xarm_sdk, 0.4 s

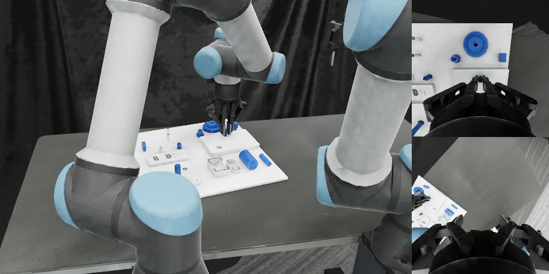R 322 -246 307, -1 0 -100, -67 -74 1, 85. L 558 1 47, 0 0 -100, 14 -99 0, 11. Camera -603 313 661, 86 -19 -47, -21 -98 0
right.set_servo_cartesian([322.5, -245.8, 307.1, 179.6, 0.7, -42.3])
right.set_gripper_position(849)
left.set_servo_cartesian([557.9, 0.7, 46.6, -179.9, 0.1, 8.0])
left.set_gripper_position(114)

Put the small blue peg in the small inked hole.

right.set_servo_cartesian([322.4, -245.8, 307.0, 179.6, 0.7, -42.3])
left.set_servo_cartesian([557.8, 0.7, 61.9, -180.0, -0.1, 8.0])
left.set_gripper_position(0)
